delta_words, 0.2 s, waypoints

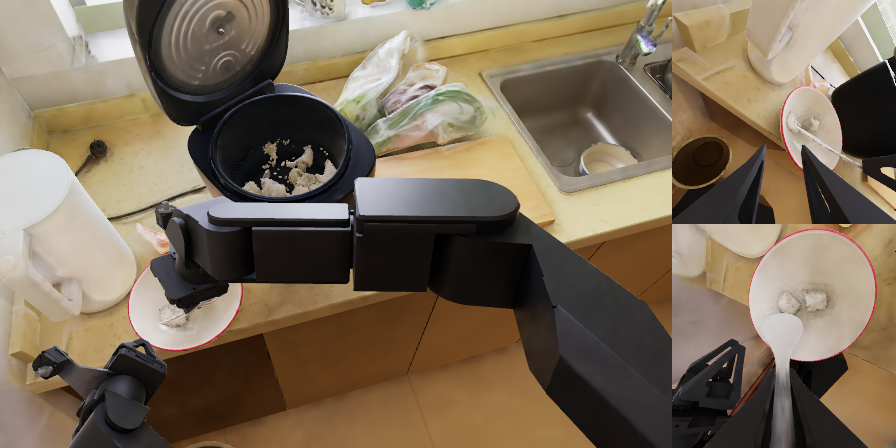R -204 628 289, -31 94 -14, 76 34 56, 16. L -285 670 226, -21 62 75, 60 -53 60, 40. Camera 773, 0 83 56, 100 0 0

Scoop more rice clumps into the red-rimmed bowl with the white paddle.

R left 9 up 77 away 9 tipaway 4 ccw 1 tipright 1 close 16 L right 0 tipaway 0 open 1
